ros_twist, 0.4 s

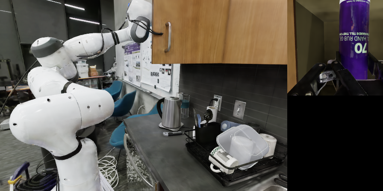R 613 2 659, 84 -46 -29, 48 88 1, 46. Camera -98 -408 519, 65 72 -24, 74 -67 -1

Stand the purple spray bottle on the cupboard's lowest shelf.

twist: {linear: {x: 0.058, y: -0.030, z: -0.005}, angular: {x: 0.00, y: 0.00, z: 0.01}}
gripper: {position: 0.006}
